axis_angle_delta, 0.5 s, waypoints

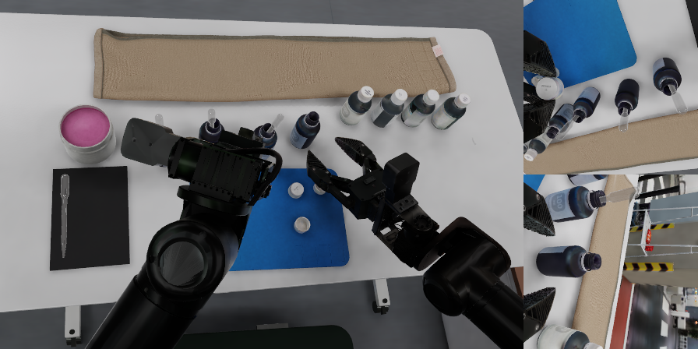R 519 -88 66, 84 39 -38, 42 -91 0, 62. L 431 82 190, 41 -29 -87, 83 -27 48, 26. Camera 147 209 855, 36 -20 -91, -8 -98 18

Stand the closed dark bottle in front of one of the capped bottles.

right position: 4.9 2.3 -2.1; rotation: 0.12 -0.99 0.12 0.2; gripper: 6.2
left position: 0.0 0.0 0.0; rotation: 0.92 -0.34 -0.20 0.1; gripper: 1.6
